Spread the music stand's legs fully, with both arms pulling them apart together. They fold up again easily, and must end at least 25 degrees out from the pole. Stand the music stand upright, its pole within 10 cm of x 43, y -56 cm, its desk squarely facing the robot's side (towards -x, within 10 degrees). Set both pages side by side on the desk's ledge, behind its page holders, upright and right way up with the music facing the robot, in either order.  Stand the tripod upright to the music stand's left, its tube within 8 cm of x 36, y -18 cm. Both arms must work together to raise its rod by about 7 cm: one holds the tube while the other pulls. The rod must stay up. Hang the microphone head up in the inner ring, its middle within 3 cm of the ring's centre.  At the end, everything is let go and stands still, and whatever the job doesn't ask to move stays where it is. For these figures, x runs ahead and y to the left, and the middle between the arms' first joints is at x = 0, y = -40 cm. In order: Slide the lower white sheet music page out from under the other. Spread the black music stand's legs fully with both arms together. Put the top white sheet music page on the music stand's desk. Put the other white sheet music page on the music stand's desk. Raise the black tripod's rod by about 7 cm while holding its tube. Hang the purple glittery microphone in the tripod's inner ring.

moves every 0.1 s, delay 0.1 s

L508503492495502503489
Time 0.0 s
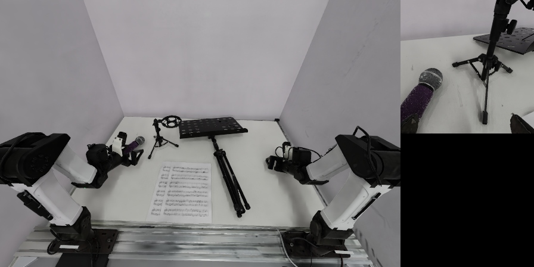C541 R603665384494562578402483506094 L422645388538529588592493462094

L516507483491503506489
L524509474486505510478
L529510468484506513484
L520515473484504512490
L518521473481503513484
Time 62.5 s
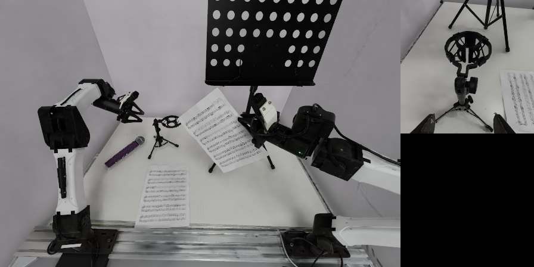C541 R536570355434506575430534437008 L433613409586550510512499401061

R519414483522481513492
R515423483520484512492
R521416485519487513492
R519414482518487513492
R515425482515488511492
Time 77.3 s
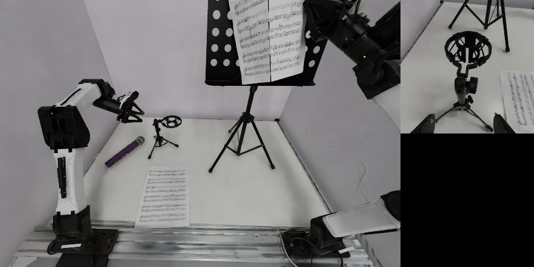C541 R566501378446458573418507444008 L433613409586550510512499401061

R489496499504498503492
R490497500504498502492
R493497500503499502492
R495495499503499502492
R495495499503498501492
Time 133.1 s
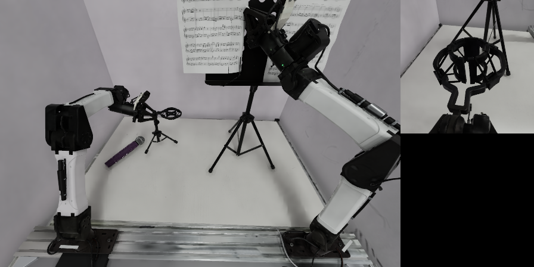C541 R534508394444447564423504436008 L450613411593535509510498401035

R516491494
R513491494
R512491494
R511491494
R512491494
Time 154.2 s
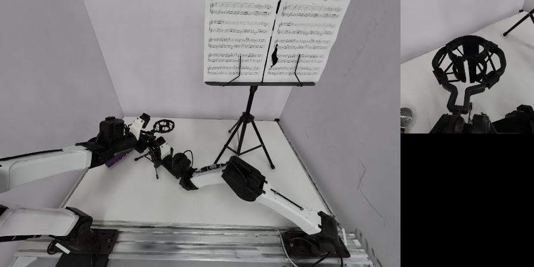C541 R444635381425479563436497423017 L449620383549541577582509443035

R502543504495502488500 L504469504506500495500
R502542504495502488500 L504471504507500495500
R502542504495502488500 L503472504507500495500
R502542504495502488500 L503473504507500495500
R502542504495502488500 L503473504507500495500
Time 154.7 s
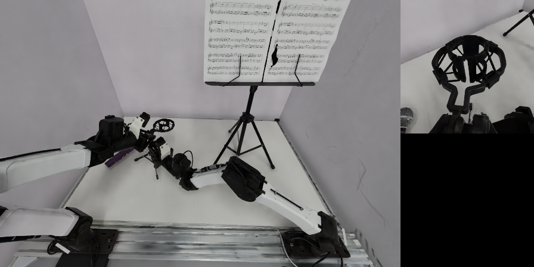C541 R444635381425479563436497423017 L449619383549542577582509443035

R502542504495502488500 L503473504507500495500
R502542504496502489500 L504473504507500495500
R502541504496502489500 L504475504507500495500
R502537504496502490500 L503478504506500496500
R502531504496502491500 L503481504506500496500
R502530504496502491500 L503482504505500496500
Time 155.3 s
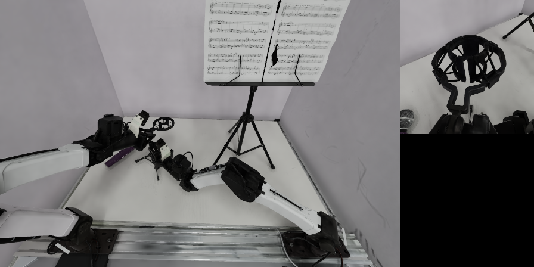C541 R445638381425480563436498423017 L449617383549540577582508443035

R501530504496502491500 L503483504505500496500
R501531504496502491500 L503479504505500497500
R501531504495502491500 L503476504505500496500
R501532504495502491500 L503471504505500496500
R501533503495502491500 L503469504505500497500
R501534503495502491500 L503467503505500497500
R501535503495502491500 L503467503505500497500
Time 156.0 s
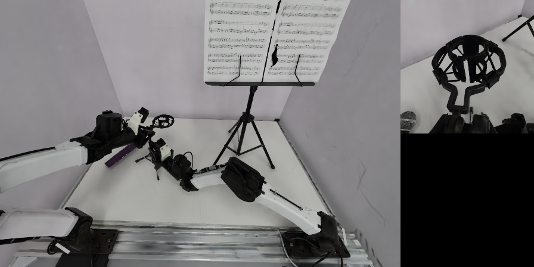C541 R445638381425480563436498423017 L449612384549540577582508443035

R501535503495502491500 L503471503505500497500
R501535503495502491500 L503474503505500497500
R501535503495502491500 L503479503505500497500
R501535503495502491500 L502482503505500497500
R501535503495502491500 L502484503505500497500
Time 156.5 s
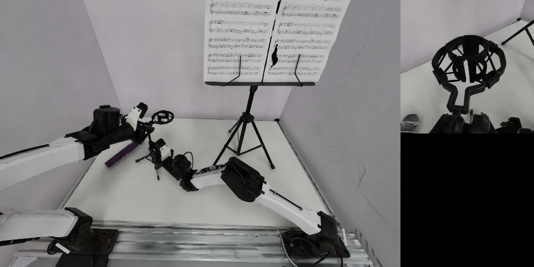C541 R445638381425480563436499424017 L449608384550539577582508443035

R501534503495502492500 L503484503505500497500
R501534503495502492500 L503485503505500497500
R501532503495502492500 L502486503505500497500
R501526503495502492500 L502492503505500497500
R501519503495502492500 L503497503505500497500
R501513503495502492500 L503502503505500497500
R501509503495502491500 L502506503505500497500
R501505503495502492500 L502509503504500497500
R500501502495501492500 L502511503504500498500
R499499501495501494500 L502512503503500498500
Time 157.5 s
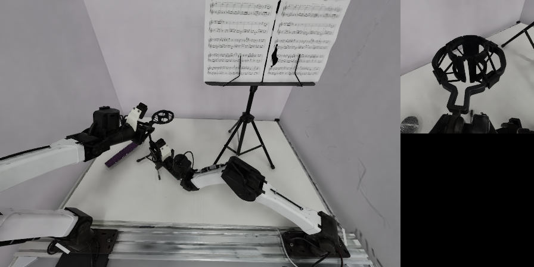C541 R445639382426482564435500424017 L449608384550537578582508443035

R498496500496501494500 L502514502
R498492499496500495500 L501516502
R498489499497500496500 L501518502
R498487499497500496500 L502520501
R497487498497500497500 L502520501
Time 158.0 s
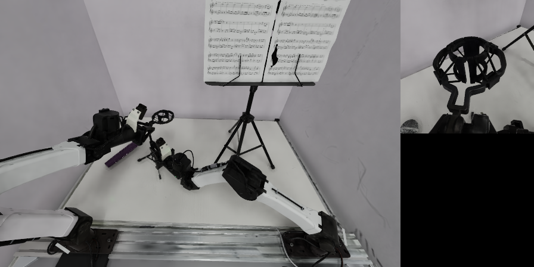C541 R446639383426486565434500425017 L449608384550533580583509444035

R497487498498499498500 L502520501
R498487498 L502520500
R498487499 L502520500497501501500
R498488498 L502520500497501501500
R498488498 L502520500497501501500
R498488498 L502520500497501501500
R498488498 L502520500497501501500
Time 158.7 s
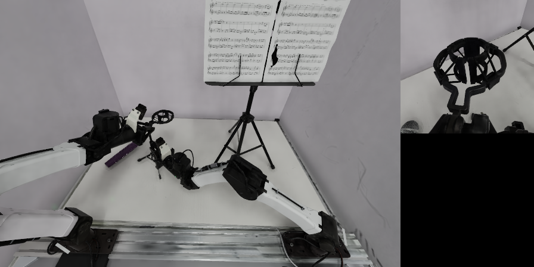C541 R446639383426486566434501425017 L449608384550532580583509445034

R497488497 L502519500497501501500
R497488497 L501519499496501502500
R498488498 L501519497495501502500
R499488498 L500519496494501503500
R499488498 L500519496494501503500
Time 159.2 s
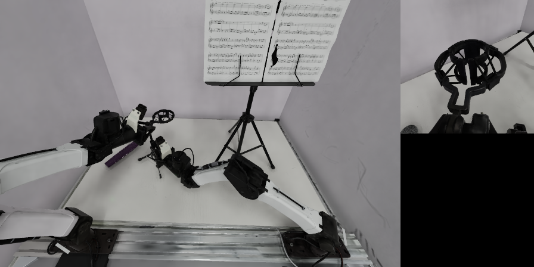C541 R446639384426490566433501426017 L450608385551529581583510445034

R499488498 L500519496494501503500
R499488498 L500519496494501503500
R498488498 L500519496494501503500
R499488498 L500519496494501503500
R499488498 L500519496494501503500
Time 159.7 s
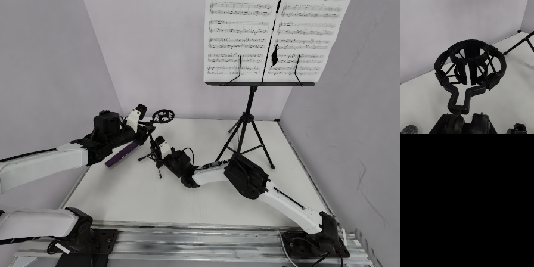C541 R446639384426491566433501426017 L450608385551529581583510445034

R499488498 L500519496494501503500
R499488498 L500519496494501503500
R498488498 L500518496494501503500
R499489498 L500518496494501503500
R499489498 L500518496494501503500
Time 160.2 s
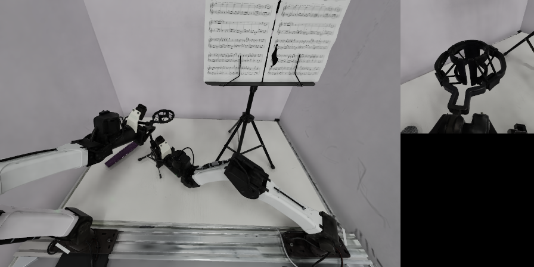C541 R446639384426491567433501426017 L450608386551528581583510445034

R499489498 L500518496494501502500
R499488498 L500518496494501503500
R499481498501500502490 L500508496494501503490
R499474498 L500498496493501503490
R499474498501500503528 L500499496493501503529
R498475498502500503528 L500499496494501503529
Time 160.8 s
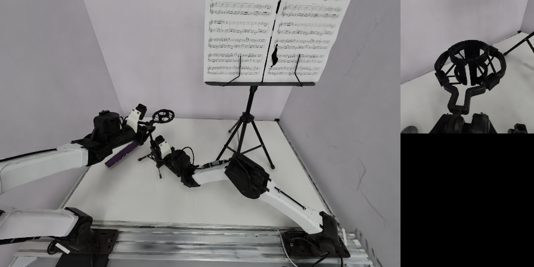C541 R446639384426494567433501426021 L450608385551530581583509444040

R499474499504500505522 L500499496496501502522
R499470499505500507500 L497497499
R499466498505500509500 L495494501
R499465498505500509500 L495493502500497501500
R499464498506500510500 L495493502500497501500
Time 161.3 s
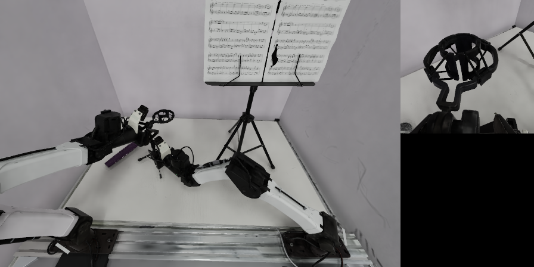C541 R446642384425499567433502425043 L451610384554533578581507441062

R507463492506500510500 L489490495500497502500
R514462486506500510500 L483487487500497502500
R523460477506500511500 L475484479499497502500
R526449473508500514500 L470483474499497503500
R528443470509500516500 L463495481493495508500
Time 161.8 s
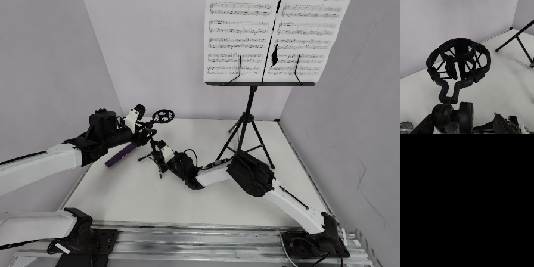C541 R453647379425506566434504425043 L448603379555530578580507441062

R528441470509500518500 L461509489486495512500
R525443476509501518500 L460519499480495516500
R521447481509502517500 L460518505478495518500
R513451490508502517500 L460518506477496520500
R507454496508502516500 L460520504476497521500
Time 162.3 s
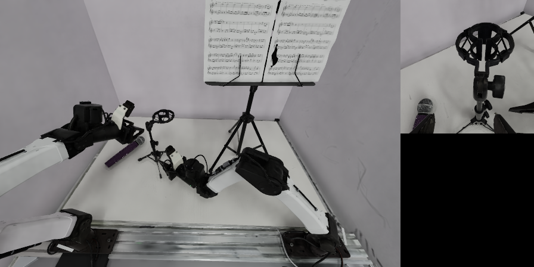C541 R462643369424503564436504424043 L436606381545550574582509444062

R502456500507502515500 L458521502475497521500
R501458500507502514500 L458520500475497521500
R501460500507502513500 L457519499475496521500
R501460500506502513500 L455519498475496522500
R501461500506502513500 L453519497475495522500
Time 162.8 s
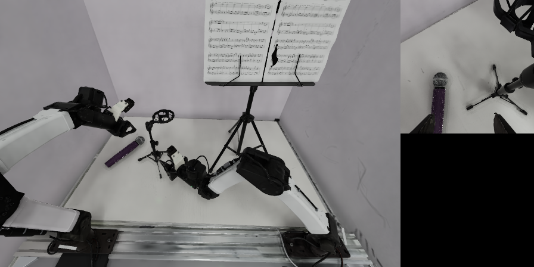C541 R462641368424501564436504424043 L424611387531575559582510443062

R501461500506502513500 L452519497475495522500
R501461500506502513500 L458526501476496519500
R501461500506502513500 L464531504477497516500
R501461500506502513500 L472526500482498513500
R501463500506502512500 L477526503484499510500
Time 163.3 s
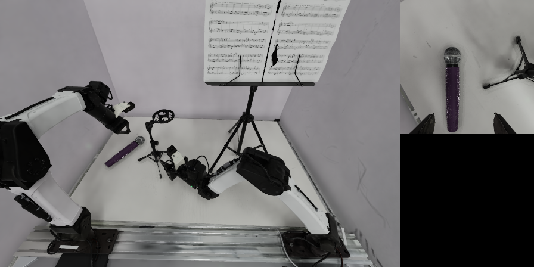C541 R462640369424499565435503424043 L414623394516591538582509443062

R501468500505501511500 L481523507487499508500
R500476500504501508500 L482525515488499507500
R500483500503500506500 L483520508490498506500
R500486500503500505500 L484521507489498506500
R499487500503500505500 L484516507490499505500
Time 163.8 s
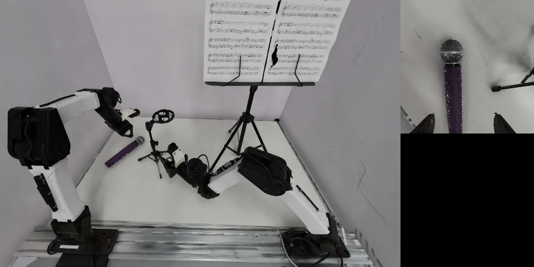C541 R462635369425494566434502425043 L413635400514595527581504442062

R499486500503500505500 L484514511491499505500
R499487500503500505500 L484517507490499505500
R499487500502500505500 L484512499491499505500
R499487500502500505500 L485507497492499505500
R499488500502500505500 L485503497493499505500
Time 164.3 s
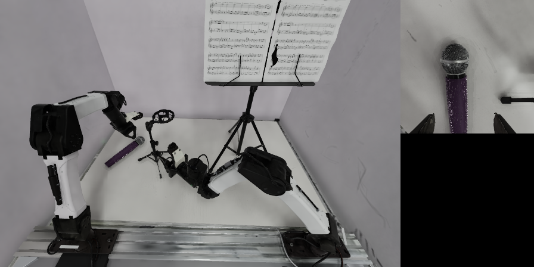C541 R462635369425494566434502425043 L412642407514597521581501441062

R499488500502500505500 L485502498493499505500
R499488500502500505500 L485503496493499505500
R499488500502500505500 L485503494492499505500
R499488500502500505500 L485502493493499505500
R499489500502499504500 L485502494493499505500
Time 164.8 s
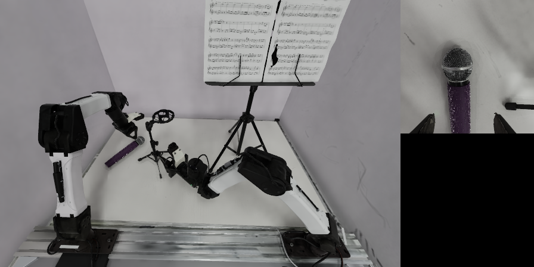C541 R463634369425492566433501425043 L412645410514597518581500441062

R498491500502499503500 L484501492493499505500
R498494500 L484499491494499505500
R498495500 L484496490494499505500
R498496500 L485494489495499505500
R498496500 L486494489495499505500
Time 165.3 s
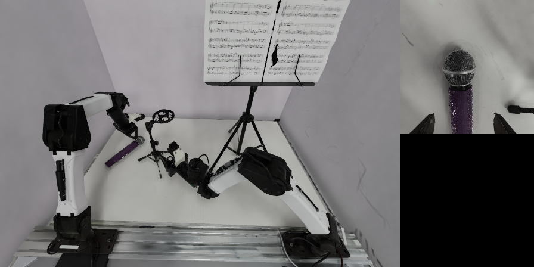C541 R463633369426490566433501425043 L412647411514598517581499441062

R498497500 L485495489495499505500
R498497500 L485495489495499505500
R498497500 L486495489495499505500
R498497500 L486495489495499505500
R498497500 L485495489495499505500
R498497500 L485495489495499505500
R498498500 L486495489495499505500
L486496489495499505500
L485495489495499505500
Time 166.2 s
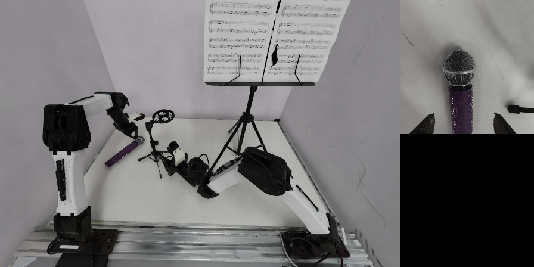C541 R462631369426489566433500425043 L412647411514598517581499441062

L485495489495499505500
L486495489495499505500
L486495489495499505500
L485495489495499505500
L485495489495499505500
L486495489495499505500
L486495489495499505500
L485495489495499505500
L486495489495499505500
L486495489495499505500
L486495489495499505500
L486495489495499505500
L486499489495499505500
L487503491495498504500
L491509492496498503500
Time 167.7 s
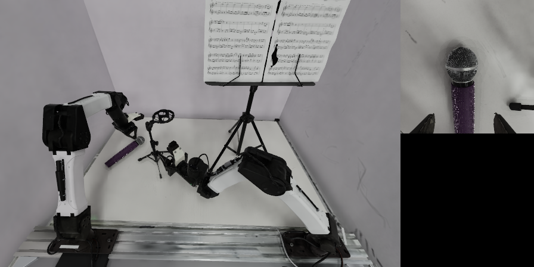C541 R462631369426489566434501425043 L410646410511598516581500442062

L495514493496499502500
L497518494496499502500
L498522495496498501500
L498524495496498501500
L498524496497498501500
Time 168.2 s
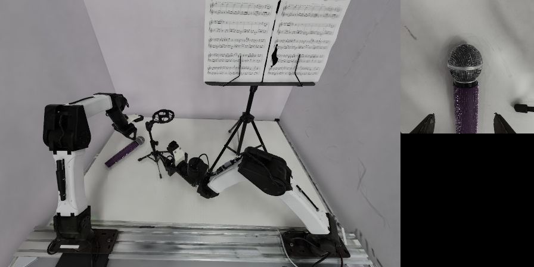C541 R462631369426489566434501425043 L409650410511598515582500442062

L499522496497498501500
L499521497498497501500
L500522498498497501500
L500523497497497501500
L501525498497498501500
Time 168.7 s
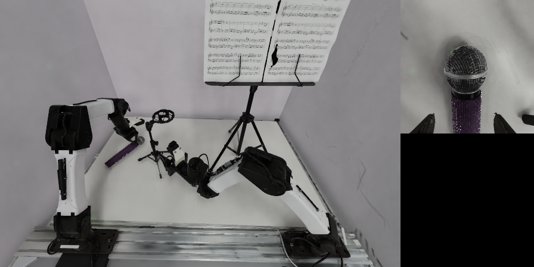C541 R462631369426489566434501425043 L409656411510598515582500443062

L501525497497498501500
L501520495497498501500
L502517495498498501500
L502514495498498501500
L502515495498498501500
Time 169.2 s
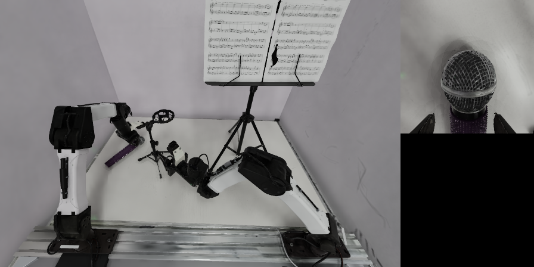C541 R462631369426489566434501425043 L409662412510598515582500443062

L501515495497498501500
L501516494497498501500
L501517494496498501500
L502514493497499501500
L501511493497499501500
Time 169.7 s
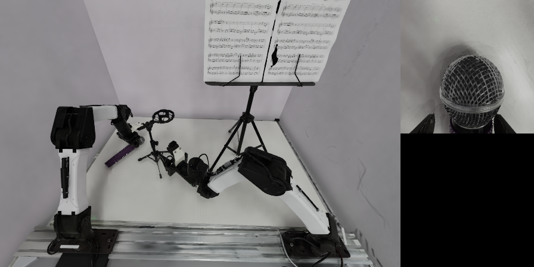C541 R462631369426489566434501425043 L409665413510598516583500444062

L501508492497499501500
L501506492497499501493
L501506492497499501493
L501506492496499501495
L501506491496499501500
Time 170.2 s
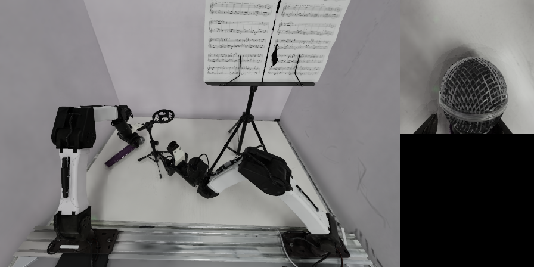C541 R462631369426489566434501425043 L409666413510598516583501444056

L501506491496499501500
L501506491496499501500
L501506492497499501493
L501506491497499501493
L501506491496499501495
L501505493497499501500
L501503494
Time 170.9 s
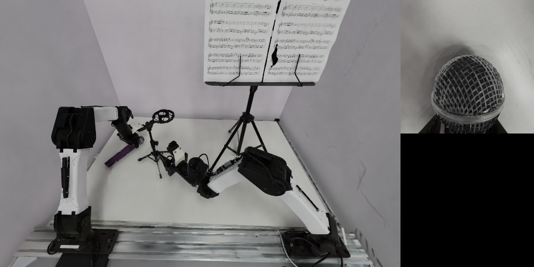C541 R462631369426489566434501425043 L409667413510598515583500444049

L501503494
L502503494498499501460
L502503494498499501460
L501503494497499501461
L501503494497499501461
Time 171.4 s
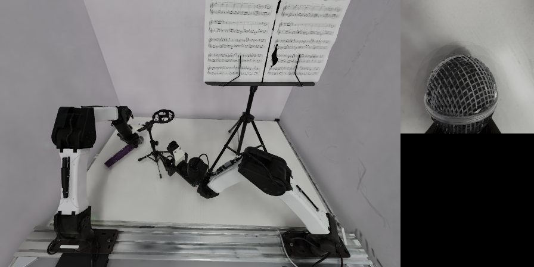C541 R462631369426489566434501425043 L409667413510598515583500444040

L501503494497499501461
L501503494
L501503494
L501503494
L501503494
L501503494
L501503494
L501503495
L501503495
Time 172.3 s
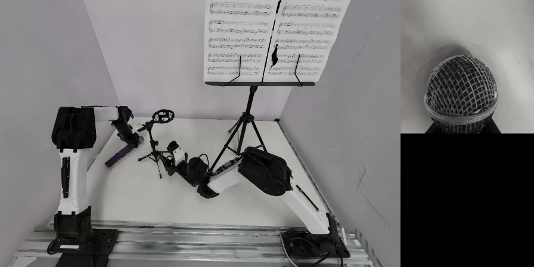C541 R462631369426489566434501425043 L409667413510598515583500445040

L503493495
L505484494
L506468495500499499490
L506453497503499498490
L502433500511496496490
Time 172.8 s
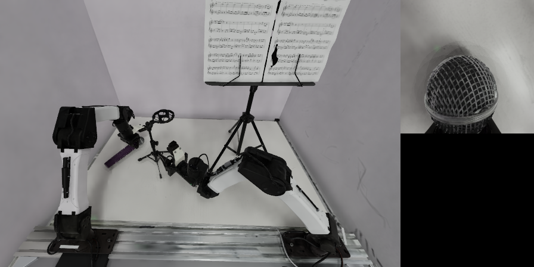C541 R462631369426489566434501425043 L411666410509599510583498445040

L500413501518494493490
L500420504518495493490
L499417501521494491490
L496423498522493489490
L494422495523492488490
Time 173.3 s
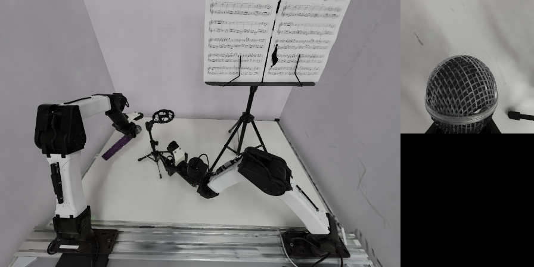C541 R462631369426489566434501425043 L411643409513595527586503449040

L493409499528491487490
L497423506525494489490
L498422506526494489490
L498424504526494488490
L496418502528492487490
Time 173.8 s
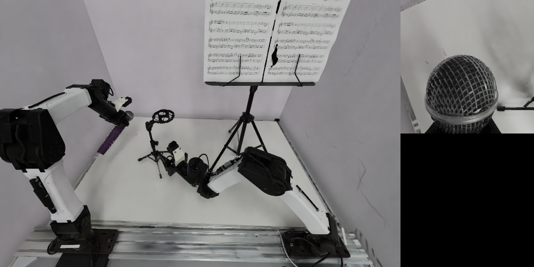C541 R462631369426489566434501425043 L409620407518585549591504459040

L496428503524494490490
L497419504527494490490
L497416503528494489490
L495406503531493488490
L495418503528495491490
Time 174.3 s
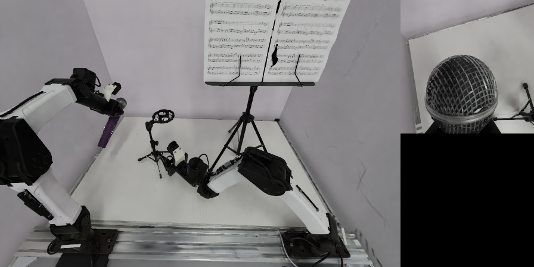C541 R462631369426489566434501425043 L407601406520572567595502469040

L497410501530495491490
L498405501532495490490
L498418502528496492490
L507409500531497492490
L507423500527499495490
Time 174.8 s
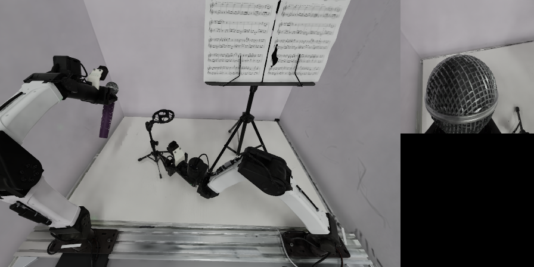C541 R462631369426489566434501425043 L406582406520554581597498477040

L516415497530500494490
L513426497526501496490
L526417495530502495490
L519426495526502496490
L529417493530503495490
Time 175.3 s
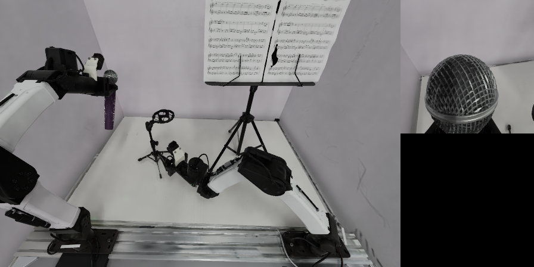C541 R462631369426489566434501425043 L413571406524542587597496476040

L520427492527502496490
L528416490531502495490
L518425490528501495490
L528417488531502494490
L517427489527501495490
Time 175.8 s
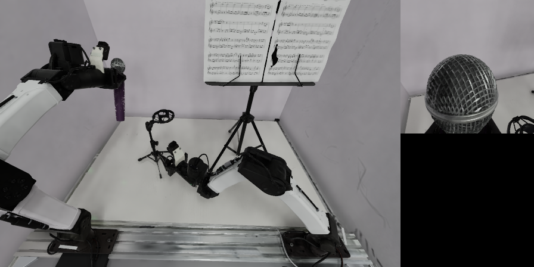C541 R462631369426489566434501425043 L425560405530528591595496469040

L525418487530501493490
L516426487526500494490
L525415484531501492490
L515423485528500493490
L520426486527500493490
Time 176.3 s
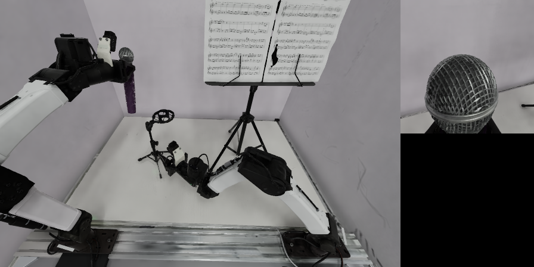C541 R462631369426489566434501425043 L436550405535513593594497465040

L524431486525499493490
L530433486524500493490
L535442488521499493490
L534453492518497494490
L530460494516496495490
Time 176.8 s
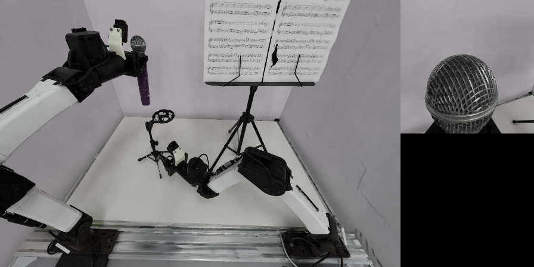C541 R462631369426489566434501425043 L452543402539502592592499461040

L518461494515496495490
L509462494515495495490
L504461493515495494490
L504461492516496494490
L504463493515497494490
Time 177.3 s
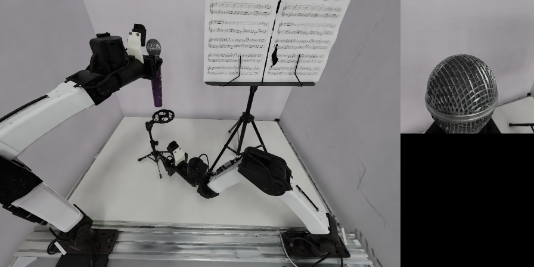C541 R462631369426489566434501425043 L462544402537501593593500463040

L499469494514497494490
L494475496512497495490
L493479496511498495490
L493479495511498496490
L492477493512499495490
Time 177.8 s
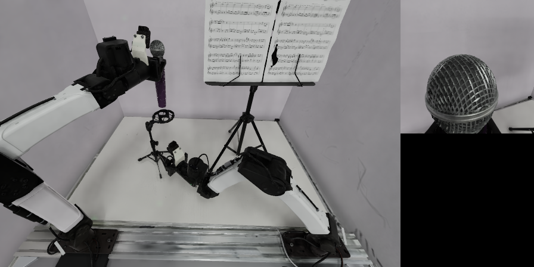C541 R462631369426489566434501425043 L464547403536500593593500464040

L492475492512499495490
L491472491513499495490
L491466489513499494490
L490461488514499494490
L489459488514499494490
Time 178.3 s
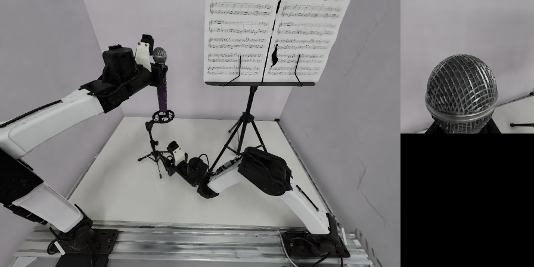C541 R462631369426489566434501425043 L465551404536502593593500464040

L489459488514499494490
L489460487513499494490
L490461487513499494490
L490461487513499494490
L490461487513499494490
L490461487513500494490
